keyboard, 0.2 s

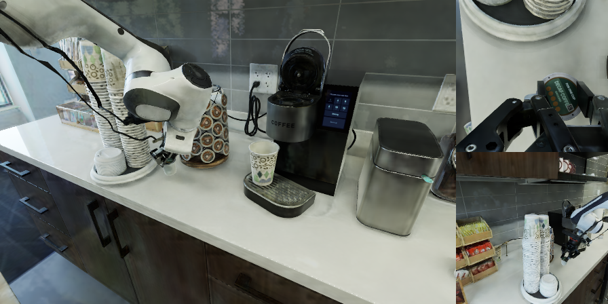R -197 367 645, -40 82 42, 64 -8 76, 38. Camera 460, -1 47 88, 100 2 0

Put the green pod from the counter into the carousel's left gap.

> a1 r19 w7 i1 q10 l11 x38
